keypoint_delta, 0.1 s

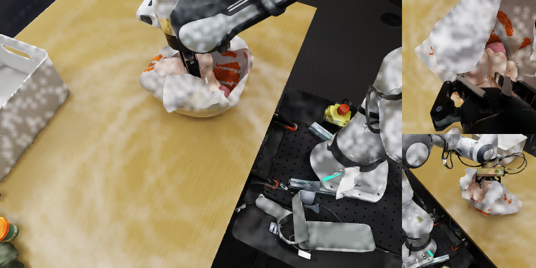R -26 556 486, 10 99 10, 33 6 -94, 88. Camera 658, 1 89 45, 100 -1 0

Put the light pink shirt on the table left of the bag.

R500511502502500500501500499
